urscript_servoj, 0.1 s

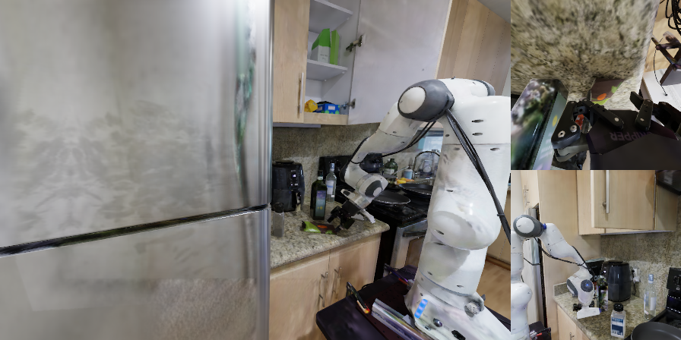R joints 14 2 -30 -154 72 138 -147, 405 -7 31, 26 56 -79, -92 40 -2, 88. Camera -155 665 499, 91 -37 -20, -38 -93 -1
servoj([0.2491, 0.0318, -0.5268, -2.6961, 1.2526, 2.4040, -2.5640])
rq_move(1)

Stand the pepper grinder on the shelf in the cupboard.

servoj([0.2376, -0.1499, -0.5272, -2.7395, 1.0874, 2.4198, -2.3839])
rq_move(0)
